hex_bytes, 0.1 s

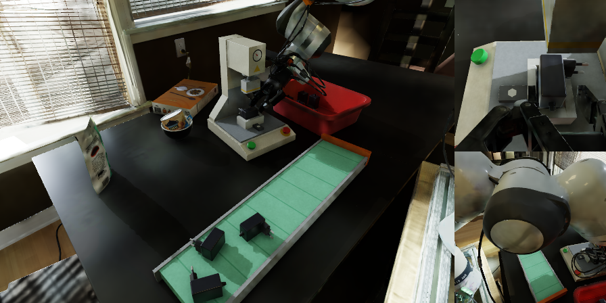R 87 429 856, -65 64 -41, -54 0 84, 47. Camera 535, -3 59 81, 100 4 0

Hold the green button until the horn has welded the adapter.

7E57147797F77D87FA830
